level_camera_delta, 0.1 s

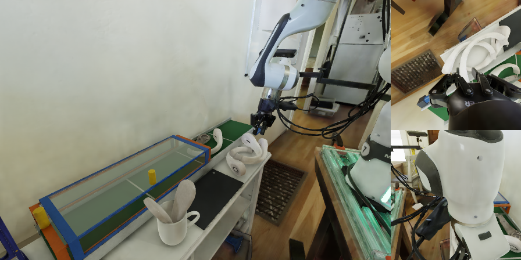R 310 398 840, -17 98 -7, -91 -18 -37, 43. Camera 514, 0 42 91, 100 0 0

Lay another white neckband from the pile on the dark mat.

R498503505500500501501
